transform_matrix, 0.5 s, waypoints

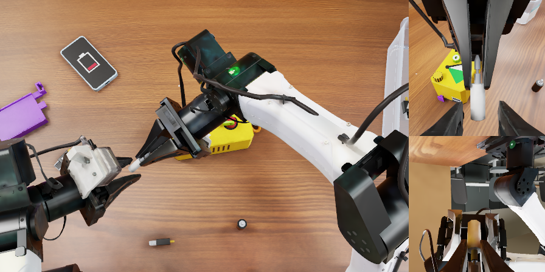R 215 117 200, -50 80 -34, -85 -53 -1, 10. L 198 143 189, 45 -78 -43, -86 -51 4, 26. Camera 19 35 906, 31 -2 -95, -1 -100 1
right matrix: 0.189 -0.848 -0.495 0.215 -0.288 -0.530 0.798 0.117 -0.939 -0.008 -0.344 0.200; gripper: 0.010
left matrix: 0.257 -0.856 0.448 0.198 -0.352 -0.515 -0.782 0.143 0.900 0.044 -0.433 0.189; gripper: 0.026

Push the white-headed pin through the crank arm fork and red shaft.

right matrix: 0.188 -0.848 -0.495 0.215 -0.288 -0.530 0.798 0.117 -0.939 -0.008 -0.344 0.201; gripper: 0.000
left matrix: 0.255 -0.854 0.454 0.199 -0.355 -0.520 -0.777 0.144 0.899 0.037 -0.436 0.189; gripper: 0.000
